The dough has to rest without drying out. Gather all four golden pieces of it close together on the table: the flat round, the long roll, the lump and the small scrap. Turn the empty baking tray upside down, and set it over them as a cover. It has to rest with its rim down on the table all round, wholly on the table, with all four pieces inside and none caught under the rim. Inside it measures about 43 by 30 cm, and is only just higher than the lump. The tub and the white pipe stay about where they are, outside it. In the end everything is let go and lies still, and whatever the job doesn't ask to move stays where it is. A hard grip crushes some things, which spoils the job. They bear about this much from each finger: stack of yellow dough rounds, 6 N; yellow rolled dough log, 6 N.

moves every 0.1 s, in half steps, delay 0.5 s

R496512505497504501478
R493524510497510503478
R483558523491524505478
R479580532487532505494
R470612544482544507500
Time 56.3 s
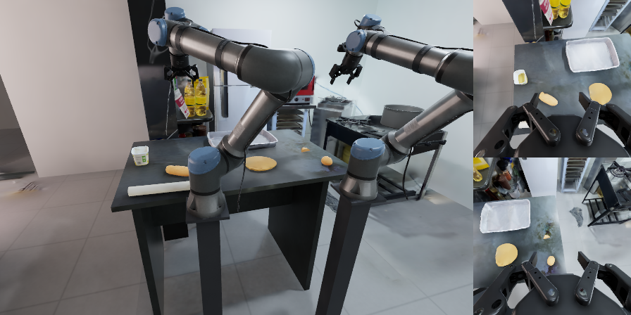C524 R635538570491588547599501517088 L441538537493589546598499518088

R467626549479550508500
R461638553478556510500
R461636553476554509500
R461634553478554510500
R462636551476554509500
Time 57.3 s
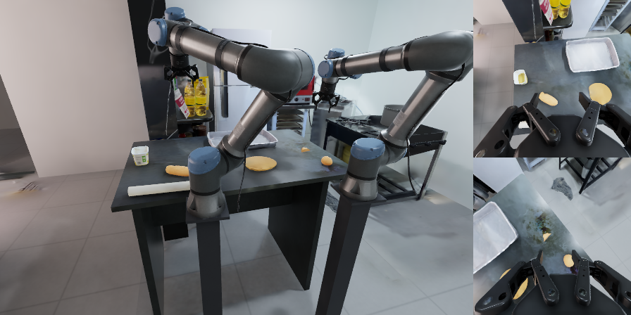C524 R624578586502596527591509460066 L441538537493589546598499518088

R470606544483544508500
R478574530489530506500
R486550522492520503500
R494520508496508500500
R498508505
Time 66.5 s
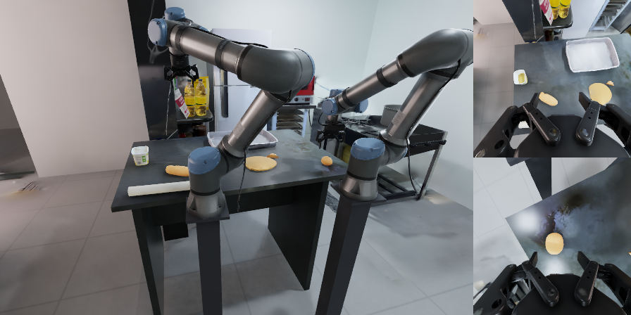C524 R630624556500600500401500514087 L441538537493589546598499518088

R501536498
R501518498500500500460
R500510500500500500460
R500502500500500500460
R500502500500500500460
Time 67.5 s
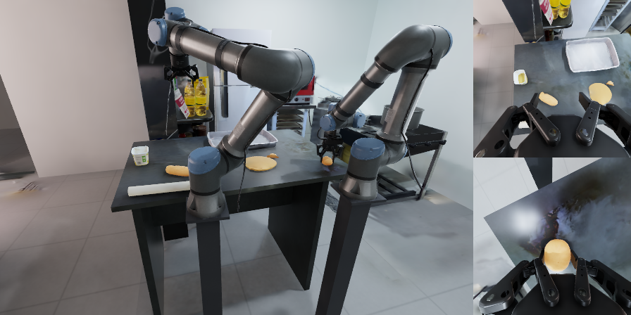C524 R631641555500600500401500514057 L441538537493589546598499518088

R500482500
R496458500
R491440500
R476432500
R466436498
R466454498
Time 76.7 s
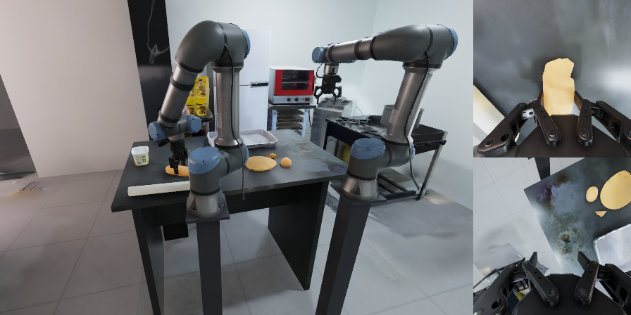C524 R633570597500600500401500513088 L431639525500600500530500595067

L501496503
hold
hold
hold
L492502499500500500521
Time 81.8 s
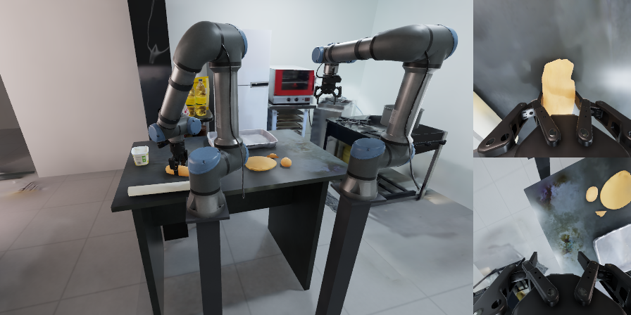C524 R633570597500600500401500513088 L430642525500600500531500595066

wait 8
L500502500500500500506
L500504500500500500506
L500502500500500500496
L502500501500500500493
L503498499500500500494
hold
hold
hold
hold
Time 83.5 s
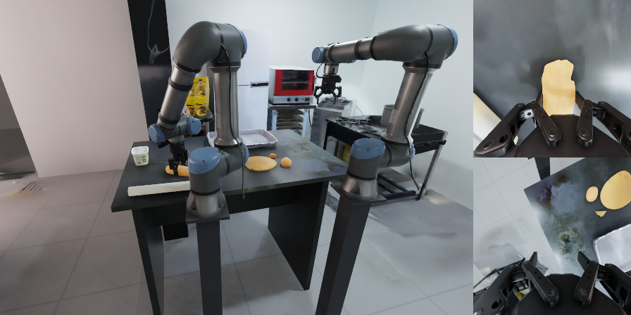C524 R633570597500600500401500513088 L430642525500600500531500595068

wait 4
L500494500
L500490500
L499474502
L499462502
L505454504
L513458506
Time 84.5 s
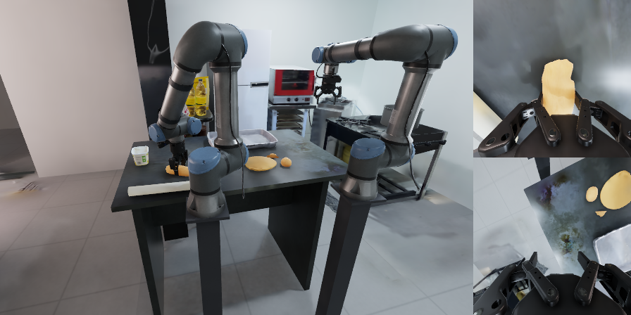C524 R633570597500600500401500513088 L431642525500600500531500595065

L515470506
L513480506
L505492504
L501496503
hold
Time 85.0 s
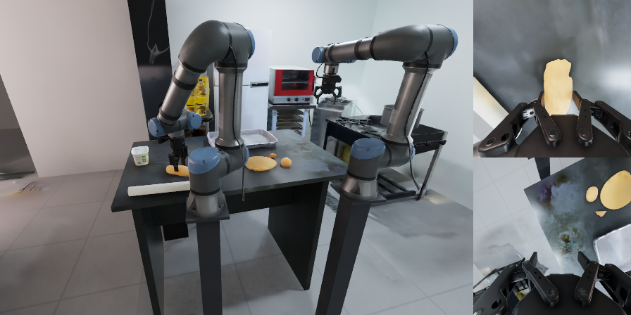C524 R633570597500600500401500513088 L431636525500600500531500595065

hold
hold
L494504499500502500520
L488508497500502500520
L487526494500502500519
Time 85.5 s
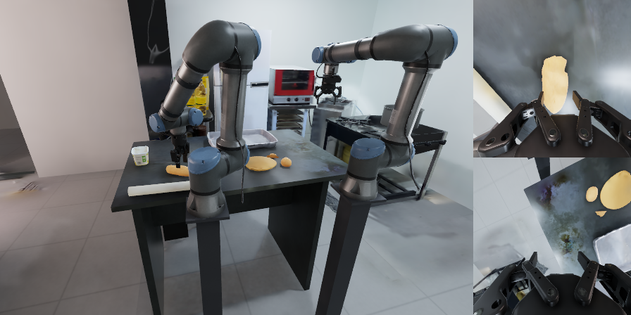C524 R633570597500600500401500513088 L433632526500600500531500595065

L489540495500502500506
L495548496
L498544499
L501534498
L500528500
L500514500
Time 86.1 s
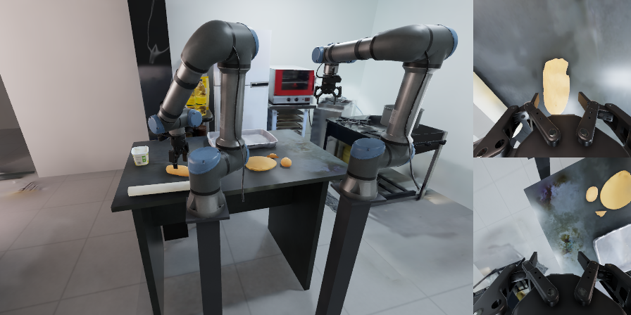C524 R633570597500600500401500513088 L432635526500600500532500595085

L500508500
hold
hold
L502500501500500500489
L502500501500500500489
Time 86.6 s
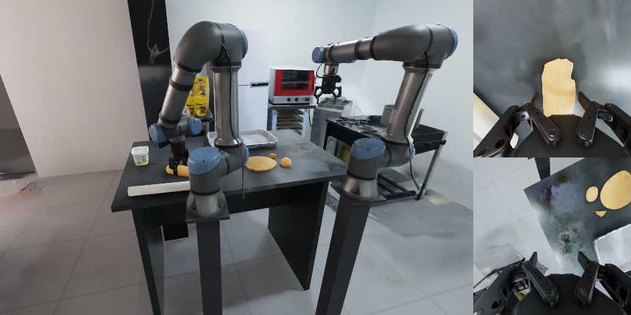C524 R633570597500600500401500513088 L431643525500600500533500595085

L500500500500500500482
L501500498500500500492
L501498498500500500493
hold
hold
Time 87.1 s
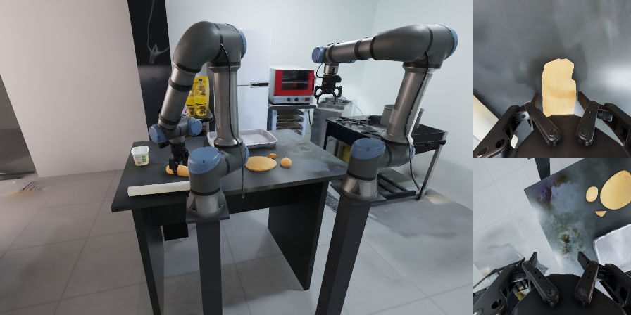C524 R633570597500600500401500513088 L431643525500600500533500595079

hold
hold
hold
hold
hold
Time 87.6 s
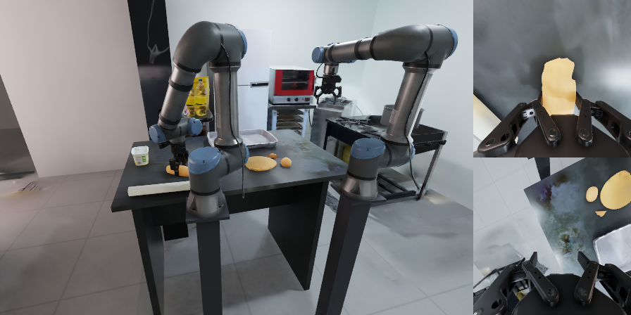C524 R633570597500600500401500513088 L431643525500600500533500595066

hold
hold
hold
hold
L500500500500500500505
L500500500500500500505
L500500500500500500496
L500500500500500500493
L500500500500500500494
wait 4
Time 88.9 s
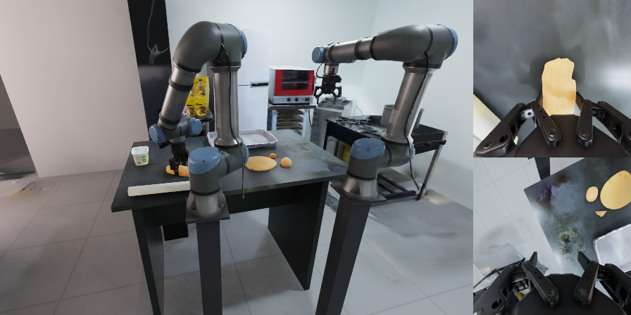C524 R633570597500600500401500513088 L431643525500600500533500595067

hold
L499496502
L499494502
L500490500
L501490498
L500492500
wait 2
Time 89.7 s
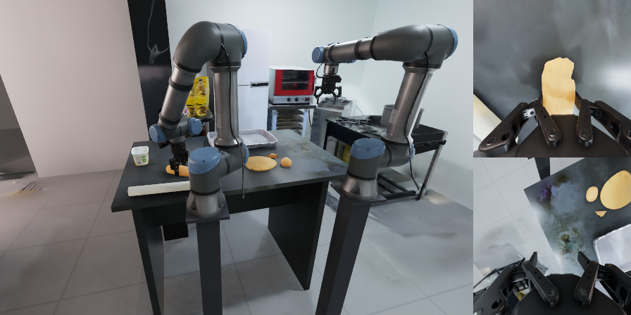C524 R633570597500600500401500513088 L431643525500600500533500595064

hold
hold
L501498498
L501494498
L500484500
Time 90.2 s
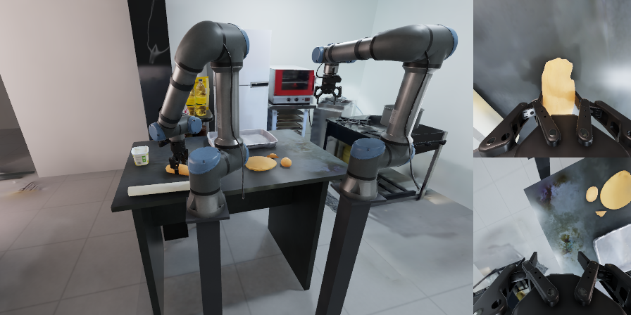C524 R633570597500600500401500513088 L431641525500600500533500595064

L499478502
L499480502
L500486500
L500492500
L500496500
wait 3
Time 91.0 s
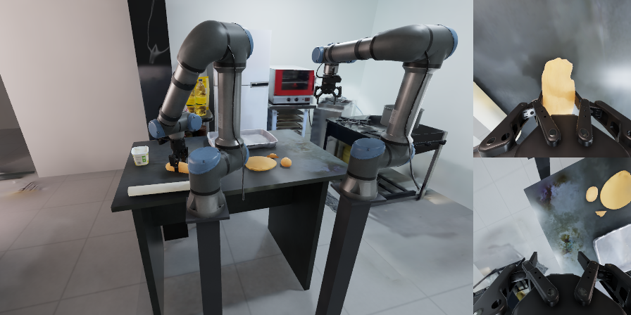C524 R633570597500600500401500513088 L431638525500600500533500595064

L505500502500502500500
L510500502500504500500
L525500507500510500500
L537500510500514500500
L558500517500522500500
L568500519500526500500
L585500524500534500500
L593500528500538500500
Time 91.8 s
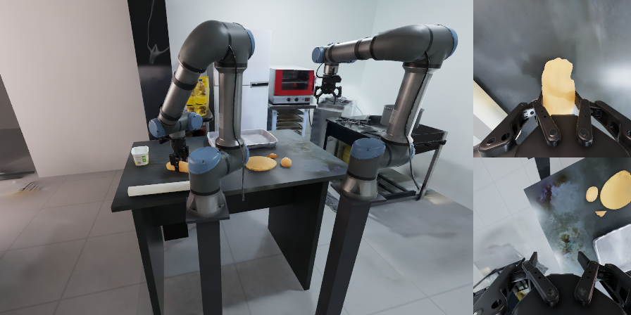C524 R633570597500600500401500513088 L432637526500600500534500594064

L601500529500540500500
L603500530500540500500
L603500530500540500500
L604500533500542500500
L602500532500540500500
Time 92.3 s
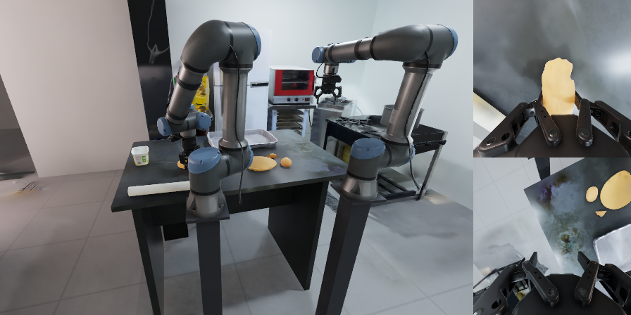C524 R633570597500600500401500513088 L447637530500600500552500586064

L602500532500540500500
L603500530500540500500
L603500530500542500500
L595500528498538499500
L585500524498534499500
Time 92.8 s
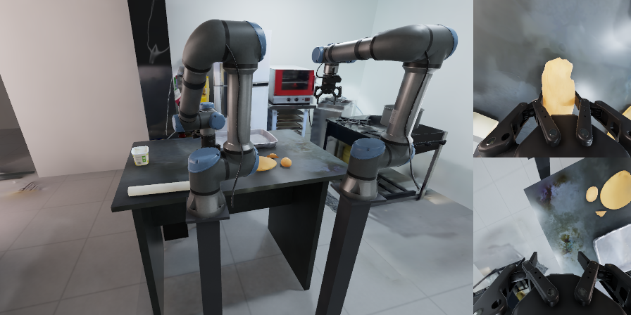C524 R633570597500600500401500513088 L470637537500600500576500565064

L564504519500526500500
L549508513500522500500
L526518509500512500500
L517524505
L505526502
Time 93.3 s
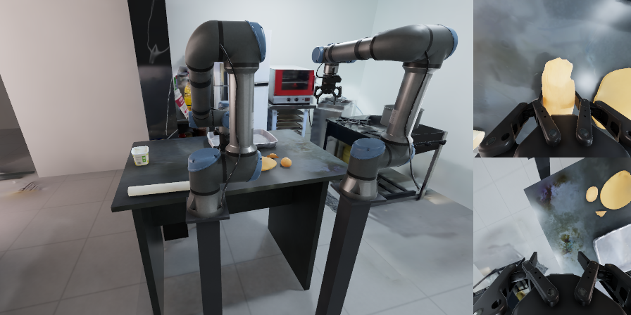C524 R633570597500600500401500513088 L492637543500600500592500539064

L503522499
L501512498500500500515
L501506498500500500515
L499502497500500500514
hold
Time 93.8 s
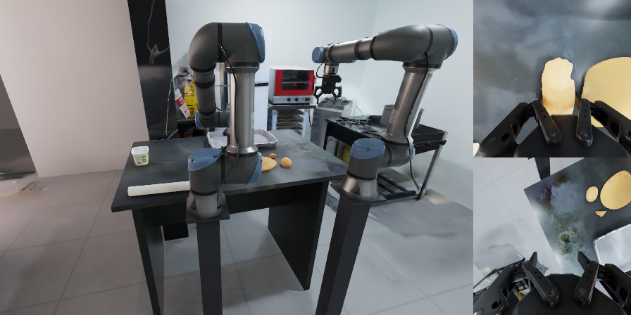C524 R633570597500600500401500513088 L501639546500600500596500528064

hold
hold
hold
L500486500500500500506
L500472500500500500506
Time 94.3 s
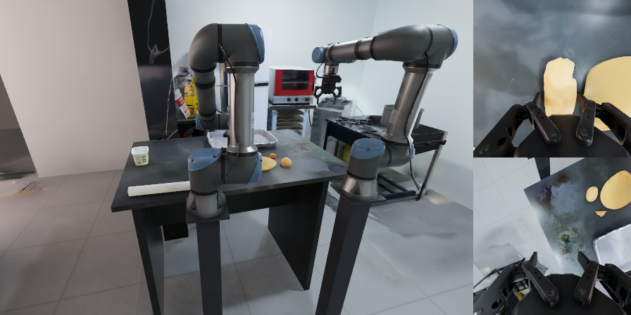C524 R633570597500600500401500513088 L501642546500600500596500528079

L501432503500500500505
L501402503
L506392527506520501460
L511406549512540499461
L524446589521576496462
L530472610527596494478
L537494625531612494493
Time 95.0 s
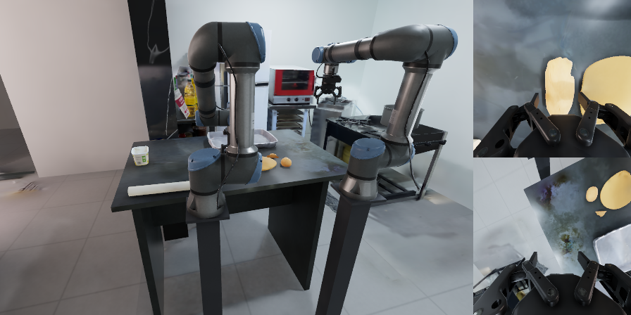C524 R633570597500600500401500513088 L501635546500600500596500528085

L536494627529610493500
L535496629529610493500
L536496627531610494500
L533498615528602495500
L528496604527592494500
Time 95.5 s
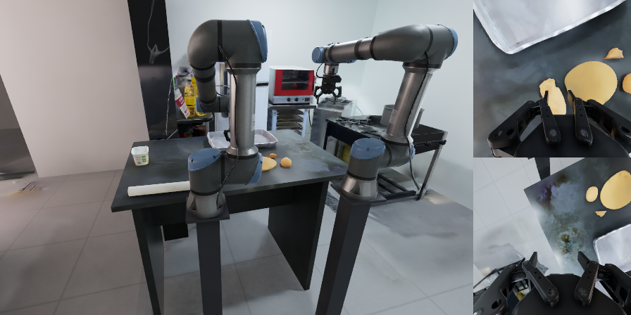C524 R633570597500600500401500513088 L505620562506599512598497480045

L519498572517564496500
L513500549512544497500
L506502520503518499500
L502502510501508498500
hold
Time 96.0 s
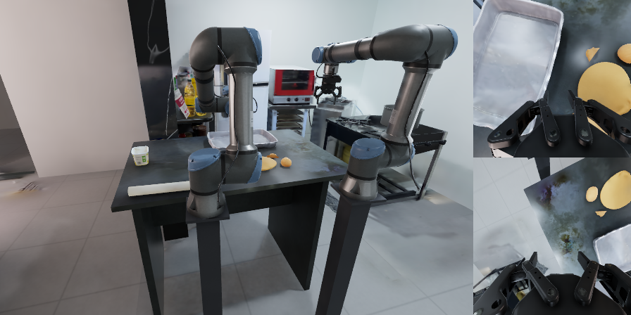C524 R633570597500600500401500513088 L513618590526594522549506413046

hold
hold
hold
L505512502
L508524506
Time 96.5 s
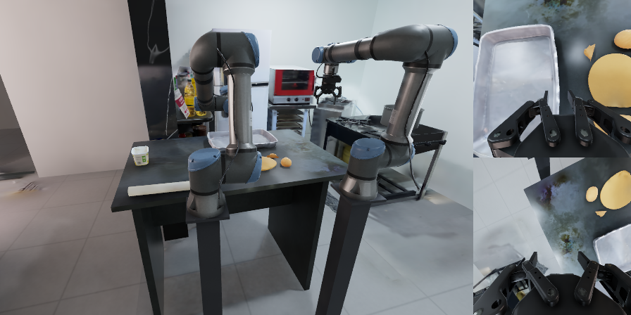C524 R633570597500600500401500513088 L515618598534592520526512404046

L520554513
L527574518
L531582520
L527570518
L518550514
L515538511
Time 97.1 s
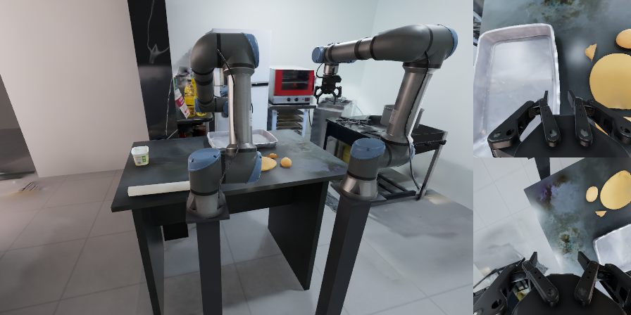C524 R633570597500600500401500513088 L516621599534592520526512404046

L507518505502498501460
L505510502500498500460
L500502500499500502460
L500500500500500500472
L500500500500500500487
